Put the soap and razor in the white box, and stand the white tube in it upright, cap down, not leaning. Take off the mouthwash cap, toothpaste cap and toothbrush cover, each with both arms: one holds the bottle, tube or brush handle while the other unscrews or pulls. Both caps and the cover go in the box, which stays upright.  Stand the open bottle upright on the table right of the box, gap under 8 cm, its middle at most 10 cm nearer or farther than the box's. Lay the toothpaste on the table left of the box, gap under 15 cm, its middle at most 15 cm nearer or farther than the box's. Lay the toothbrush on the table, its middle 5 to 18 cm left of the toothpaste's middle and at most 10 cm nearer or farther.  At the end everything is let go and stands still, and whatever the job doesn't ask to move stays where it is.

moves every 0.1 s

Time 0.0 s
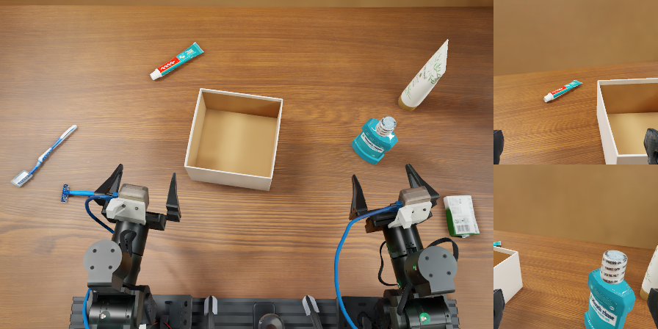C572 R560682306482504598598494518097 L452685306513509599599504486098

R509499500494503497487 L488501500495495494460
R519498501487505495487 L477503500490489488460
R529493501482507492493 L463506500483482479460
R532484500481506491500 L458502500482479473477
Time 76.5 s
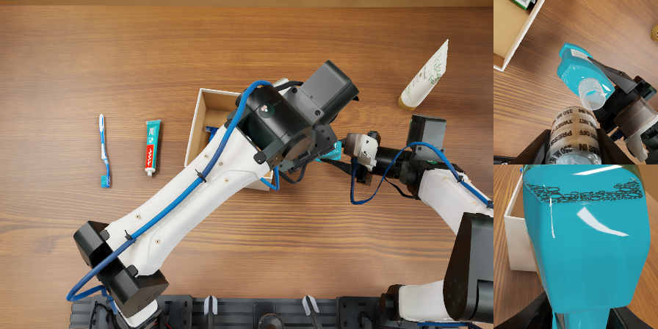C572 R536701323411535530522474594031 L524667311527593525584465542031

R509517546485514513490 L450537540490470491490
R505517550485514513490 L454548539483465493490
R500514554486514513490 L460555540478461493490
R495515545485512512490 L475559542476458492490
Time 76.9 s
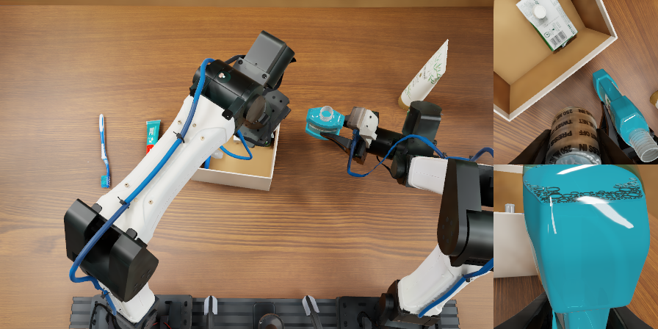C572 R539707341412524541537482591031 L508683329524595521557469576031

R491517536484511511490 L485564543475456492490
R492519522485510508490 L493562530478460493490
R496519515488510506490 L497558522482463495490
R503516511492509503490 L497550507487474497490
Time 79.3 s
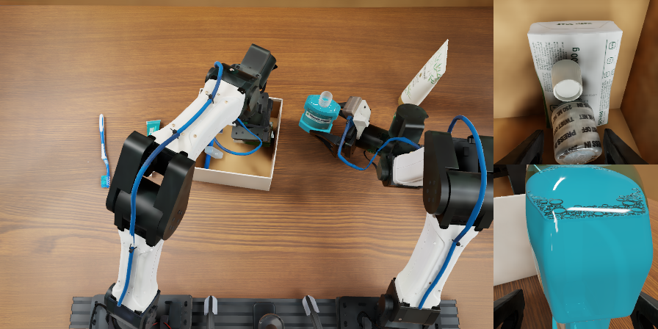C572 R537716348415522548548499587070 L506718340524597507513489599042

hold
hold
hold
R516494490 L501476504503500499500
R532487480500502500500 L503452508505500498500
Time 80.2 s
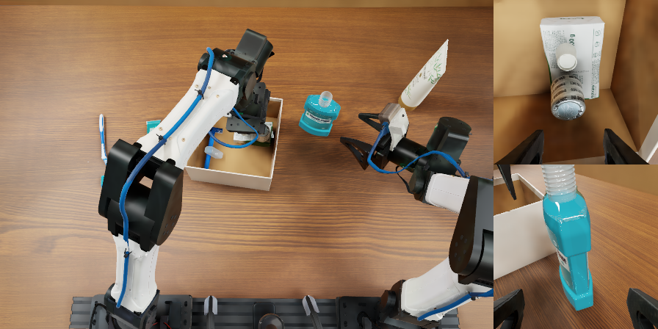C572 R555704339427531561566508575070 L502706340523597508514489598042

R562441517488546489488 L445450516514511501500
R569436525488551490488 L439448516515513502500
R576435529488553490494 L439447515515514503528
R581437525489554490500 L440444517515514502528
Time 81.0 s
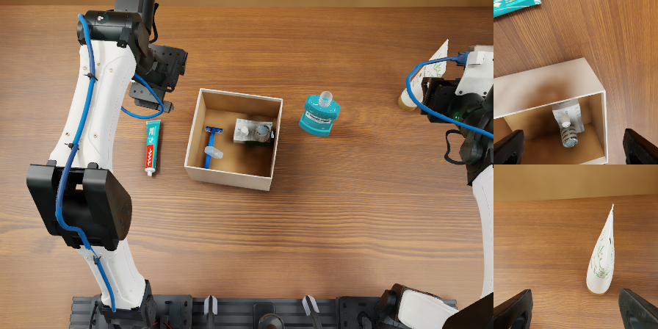C572 R588673348501560580600503497059 L461686348521597516528479594069

R523512505492524496500 L479483507506512501500
R517507503496516498500 L492491507505509500500
R514497503500510498500 L501492506504507500500
R510495503501507498500 L502490506504505500500
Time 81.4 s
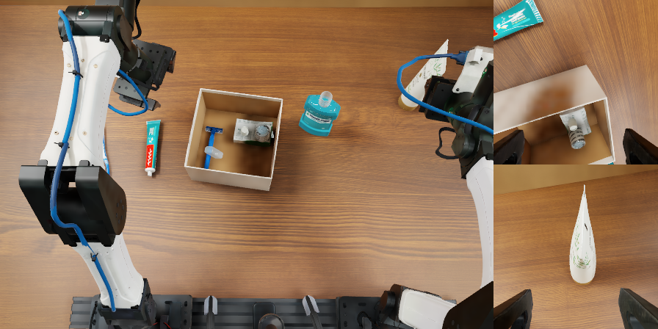C572 R592677348512565575599500484059 L457685348521597515534478591069

R507495503501505499500 L502490506505504500500
R506495504501504499500 L501490506505503500500
R504496504 L501492504503502500500
R502498502 L501492504503501500500
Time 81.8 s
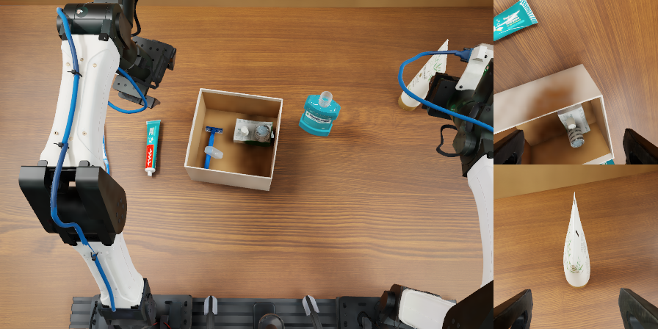C572 R593676349516564575598500480059 L457684349522596517536476590069

L501495502
L501499499
hold
R499508510
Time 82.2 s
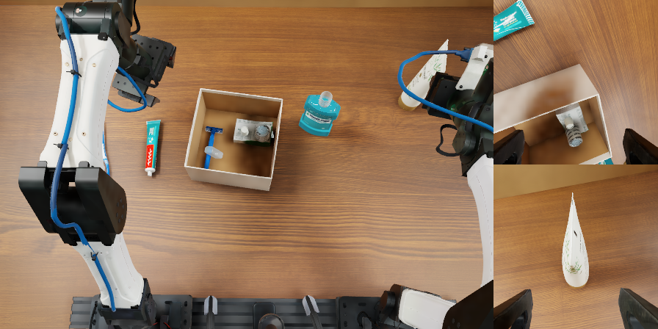C572 R593676349516564575598499479059 L457683349522596518537475590069

R498516519499500500500
R500526531
R503529537500501500500
R506526534
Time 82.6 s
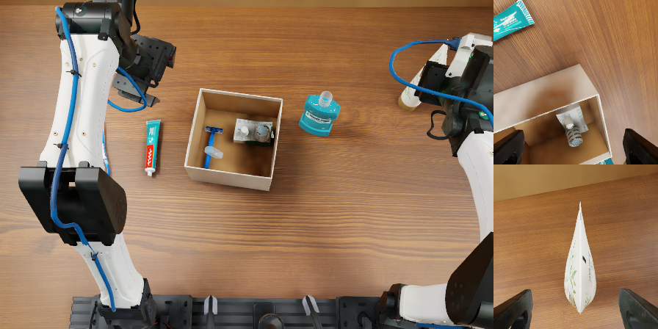C572 R594684360516564575598499480059 L457683349522596518537475590069

R506523527
R506517519
R506513514500501500500
R505507507
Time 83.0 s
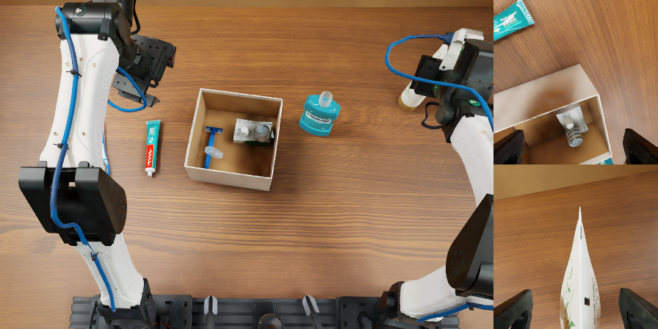C572 R595691366517565574598499479059 L457683349522596518537475590069

R504503503
R504499501
R503498501
R503499501
R503499501
R503500500
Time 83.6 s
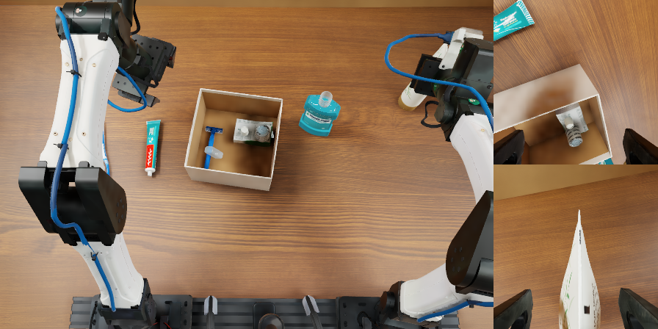C572 R595691367517565574598499479059 L457683349522596518537475590069

R502500500
hold
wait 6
R500500500500500500460
R500500500500500500460
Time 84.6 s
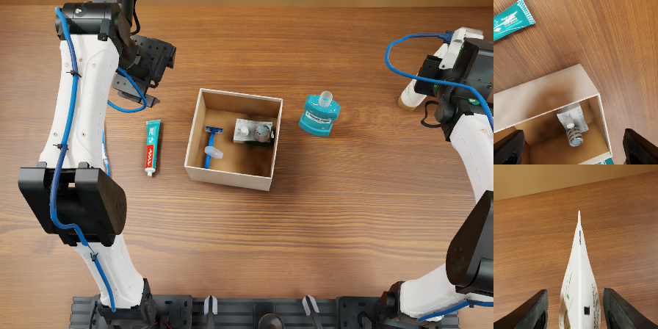C572 R595691367517565575598499479031 L457683349522596518537475590069

R500500500500500500473
R500500500500500500487
R500500500500500500488
R500500500500500500489
R500500500500500500489
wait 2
R501464503506500499490
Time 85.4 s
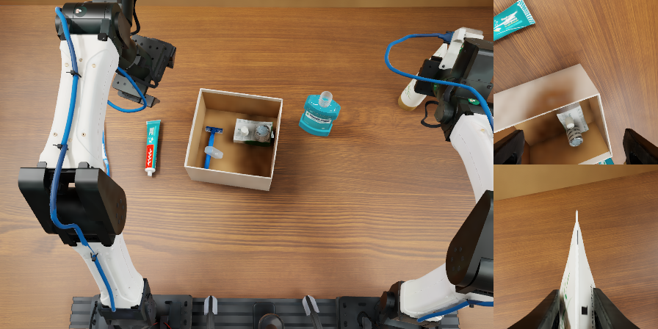C572 R596691367517565574598499479022 L457683349522596518537475590069

R501429506511500498490
R490410499512496498490
R480394492515491497490
R467393479514487497490
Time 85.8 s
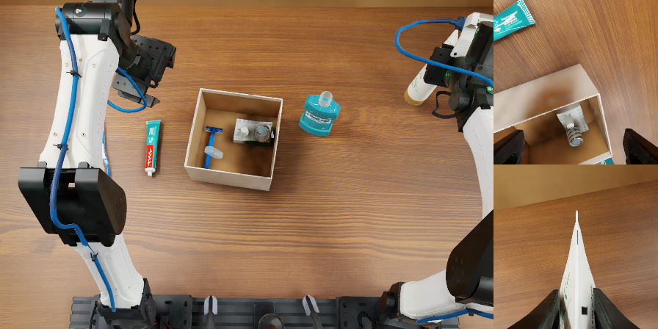C572 R594676365516565574598499480022 L457683349522596518537475590069

R454399473513484497490
R443409468511482498490
R441417465510482499490
R442422464510484500490
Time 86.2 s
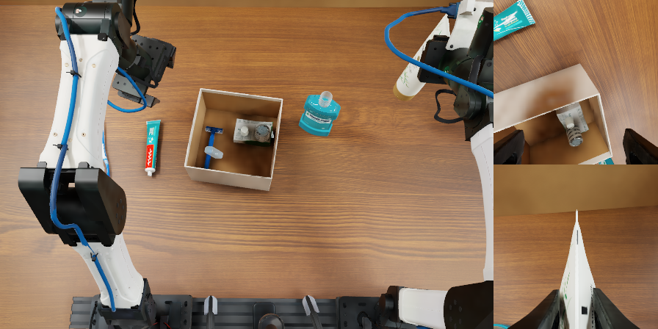C572 R578655355504564577600499496022 L457683349522596518537475590069

R443423463510486501490
R441427461509488501490
R442430460509491502490
R442440461509494503490
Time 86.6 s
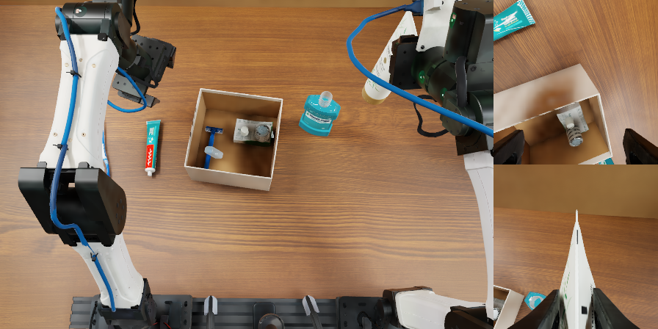C572 R556640345491563577599499512022 L457683349522596518537475590069

R443450462508497504490
R442467465506497504490
R441479467505498504490
R442503471502497502490
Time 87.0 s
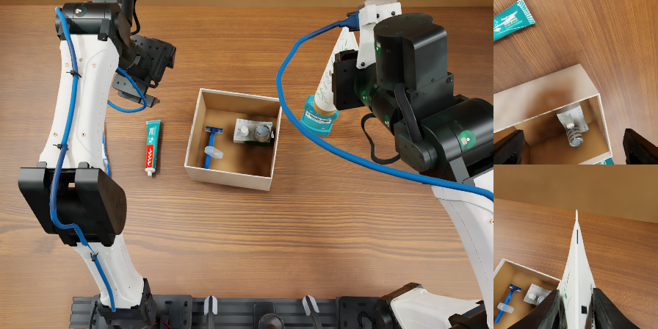C572 R534634336482562576598500522022 L457683349522596518537475590069

R443522474499496500490
R444537480499495498490
R443545482498493497490
R448544485499491497490
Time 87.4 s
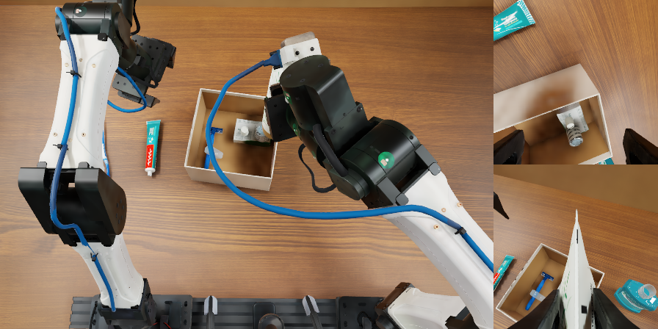C572 R508645328472564572594501535022 L457683349522596518537475590069

R456541486500490498490
R473534490500491498490
R484530492500491498490
R494518494500494498490
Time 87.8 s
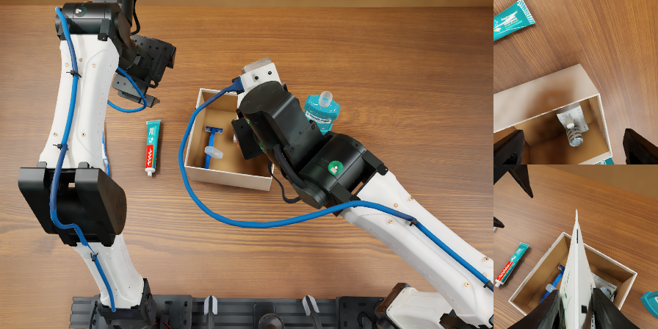C572 R498657326467565568590500543022 L457683349522596518537475590069

R497508494501495499490
R499500494501497500490
R500498495501497500490
R500498495
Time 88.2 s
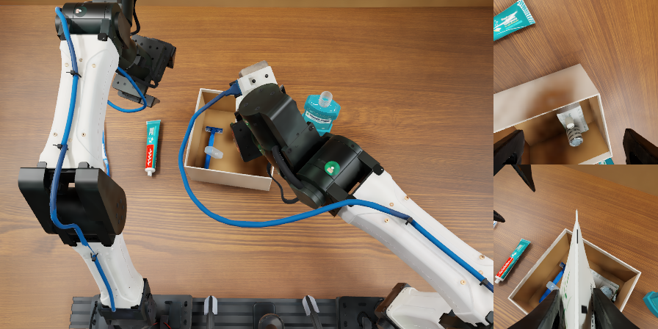C572 R497659326466566568589500545022 L457683349522596518537475590069

R500498495
R501498495
R501496496
R501493497
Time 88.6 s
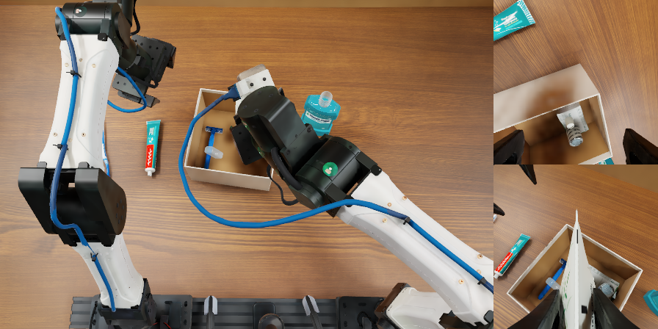C572 R497661325466567566589499546022 L457683349522596518537475590069

R501492498
R501493498
R501496499
hold
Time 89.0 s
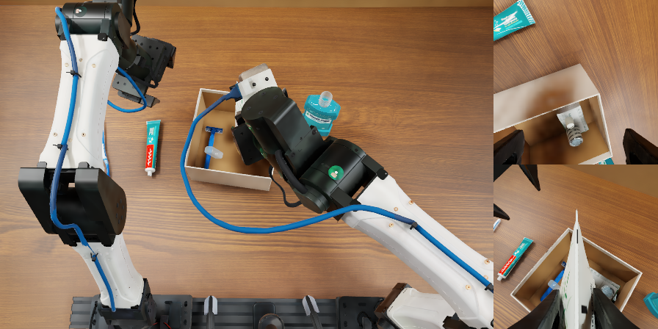C572 R497658325465565567588500547022 L457683349522596518537475590069

hold
hold
R501508500
R502514499499500499490
R503523498500500499490
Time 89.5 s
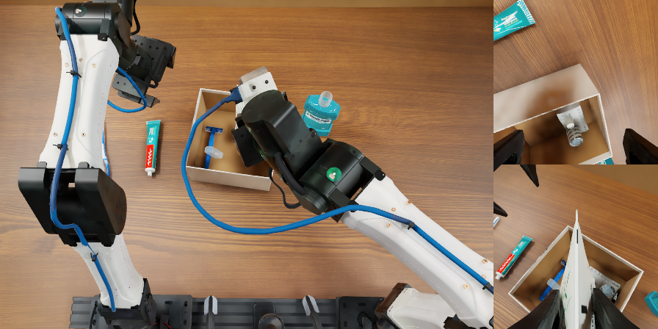C572 R498661325465565567588499547022 L457683349522596518537475590069

R503526498
R503531498501500501490
R502536499502500501490
R502539499
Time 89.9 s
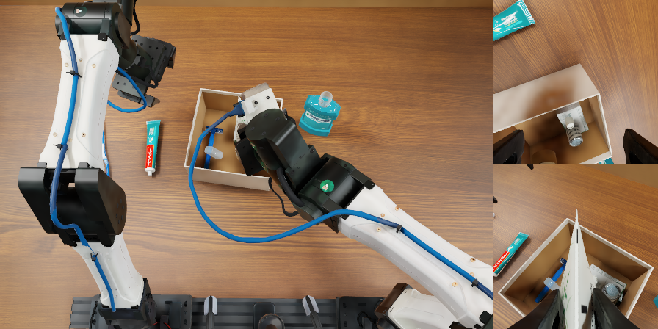C572 R498672325463562569588500547022 L457683349522596518537475590069

R502542499
R502538499
R501534500498500497490
R500529501498500496490
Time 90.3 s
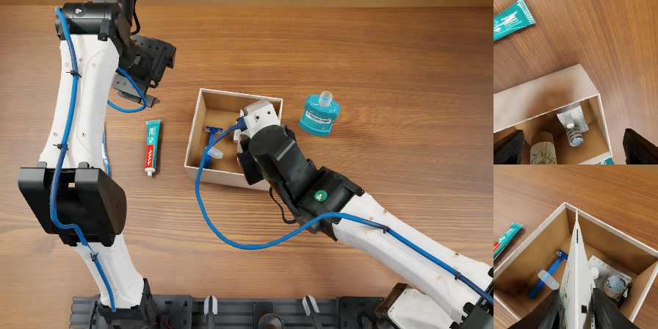C572 R498682324463562569588500547022 L457683349522596518537475590069

R499527502497500496490
R499524502497500496490
R500521502498501497490
R498518503
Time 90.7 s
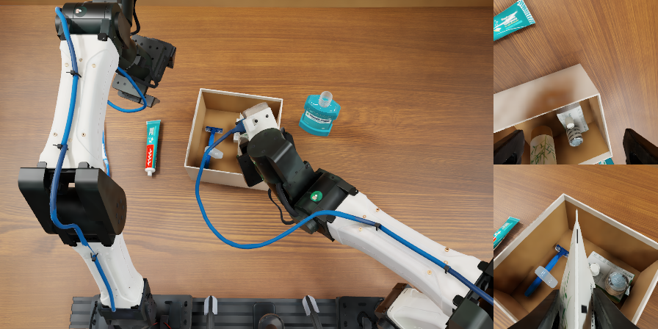C572 R498686324463562569588500547022 L457683349522596518537475590069

R497517504500501499490
R498516503
R500515502
R501514501498501497490
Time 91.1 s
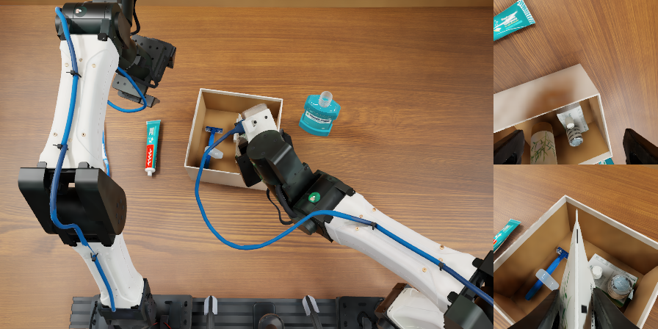C572 R497687324462561570588500547022 L457683349522596518537475590069

R501513502498501498490
R501512502498501498490
R501512502498501497490
R501510501
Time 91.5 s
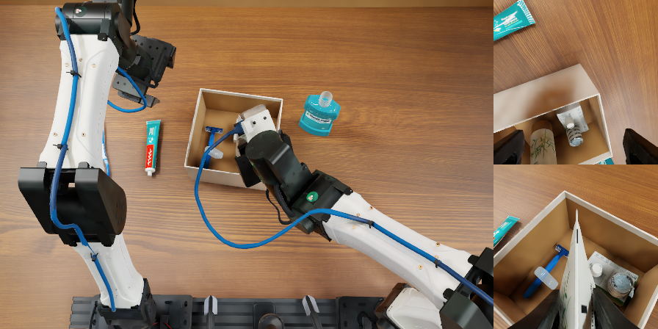C572 R497689325463562569588500547022 L457683349522596518537475590069

R501506501
R501502501
hold
hold
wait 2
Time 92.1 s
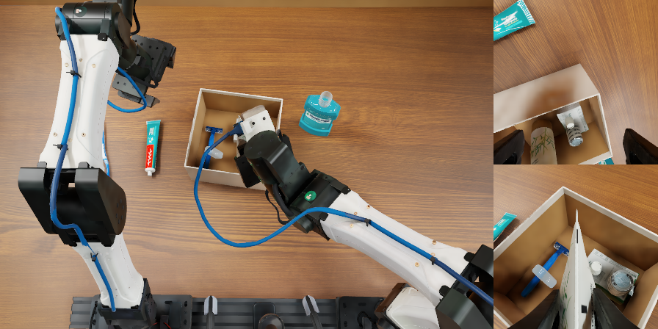C572 R497690325464563569588499547022 L457683349522596518537475590069

R500500501500500500536
R500500501500500500536
R500500500500500500521
hold
